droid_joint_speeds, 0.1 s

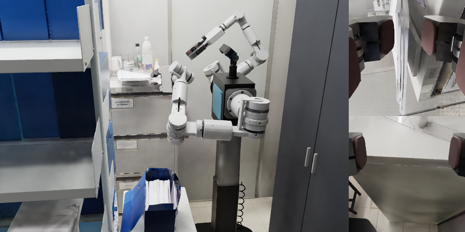R joints 149 77 67 84 -15 99 -27, 174 -513 760, 78 1 -63, 1 -100 0, 101. L joints -3 96 -30 -92 128 -54 -124, 441 -281 648, 39 -89 -22, -1 23 -97, 41. Camera 517 1777 1149, -10 -93 -34, -99 10 0

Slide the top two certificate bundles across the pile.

[0.00, 0.00, 0.00, 0.00, 0.00, 0.00, 0.00, 0.00, -0.01, 0.07, 0.03, 0.14, -0.01, 0.07, 0.06, 0.60]
